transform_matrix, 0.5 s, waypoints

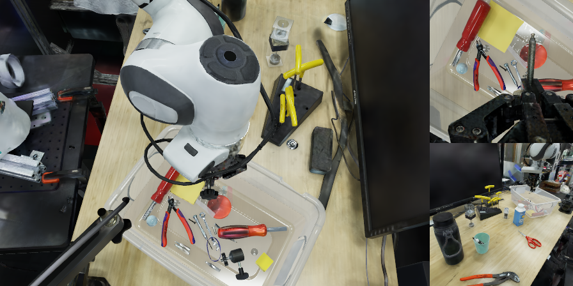R 522 -226 178, -9 -4 -100, 100 -4 -9, 7. Camera 517 -466 815, 3 45 -89, 100 -6 0
matrix: 0.036 0.995 -0.089 0.522 0.998 -0.040 -0.039 -0.226 -0.042 -0.088 -0.995 0.178; gripper: 0.007

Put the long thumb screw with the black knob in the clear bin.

matrix: 0.283 0.954 -0.099 0.510 0.957 -0.288 -0.040 -0.329 -0.066 -0.083 -0.994 0.062; gripper: 0.000
